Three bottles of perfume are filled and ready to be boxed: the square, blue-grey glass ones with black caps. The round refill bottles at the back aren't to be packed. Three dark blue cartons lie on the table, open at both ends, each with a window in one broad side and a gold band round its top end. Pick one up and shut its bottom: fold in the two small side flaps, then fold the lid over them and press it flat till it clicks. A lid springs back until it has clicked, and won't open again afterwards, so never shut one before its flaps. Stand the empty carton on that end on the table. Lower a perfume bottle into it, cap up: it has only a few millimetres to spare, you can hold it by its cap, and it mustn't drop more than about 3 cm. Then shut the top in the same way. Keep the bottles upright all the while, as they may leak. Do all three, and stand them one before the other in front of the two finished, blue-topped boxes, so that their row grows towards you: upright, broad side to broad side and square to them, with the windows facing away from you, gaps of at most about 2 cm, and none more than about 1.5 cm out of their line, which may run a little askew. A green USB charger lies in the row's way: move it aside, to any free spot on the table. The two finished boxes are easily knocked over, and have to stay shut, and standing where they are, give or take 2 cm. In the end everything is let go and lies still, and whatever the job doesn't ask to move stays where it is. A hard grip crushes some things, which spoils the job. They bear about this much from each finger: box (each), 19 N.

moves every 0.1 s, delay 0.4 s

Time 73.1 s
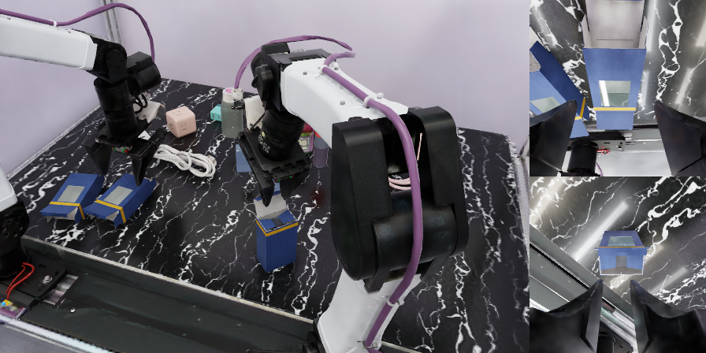C539 R506621393484591539590497544030 L424642430504600505593498463086

R488499531
R487500535504501501500
R484498538506501503500
R483496538508500503500
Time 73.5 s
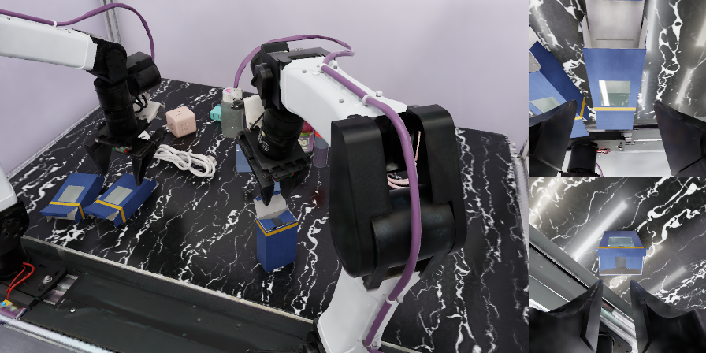C539 R505620396484591538589497545030 L424642430504600505593498463086

R486505528509500504500
R490515514508500504500
R495514502511500506500
R499512493513500507500
